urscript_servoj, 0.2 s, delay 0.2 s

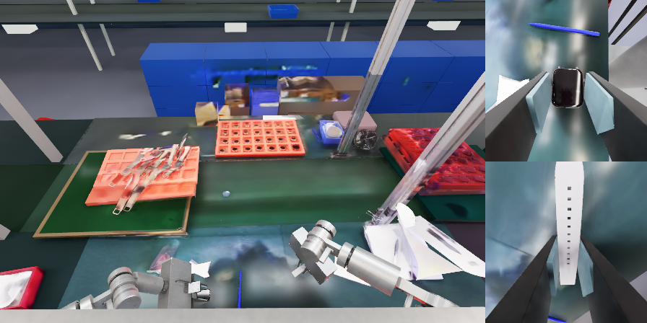R joints 122 -97 32 52 23 -76 -71, 358 -215 37, 1 0 -100, -86 -51 -1, 17. L joints -83 -80 144 -94 -20 52 36, 270 132 55, 8 -56 -82, -99 -13 0, 34. Torso joints 148. Base. Camera 73 2 876, 69 0 -73, 0 -100 0
servoj([2.1207, -1.6874, 0.5534, 0.9148, 0.4082, -1.3328, -1.2439]) # right
rq_move(202) # right
servoj([-1.4498, -1.4000, 2.5049, -1.6340, -0.3515, 0.9070, 0.6363]) # left
rq_move(148) # left
set_torso([0.148])
set_base([0.000, 0.000, 0.0000])

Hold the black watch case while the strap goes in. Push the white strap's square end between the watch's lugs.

servoj([2.1090, -1.7025, 0.5590, 0.9204, 0.3919, -1.3446, -1.1881]) # right
rq_move(221) # right
servoj([-1.4603, -1.4599, 2.5206, -1.5946, -0.3118, 0.9169, 0.6145]) # left
rq_move(166) # left
set_base([0.000, 0.000, -0.0006])
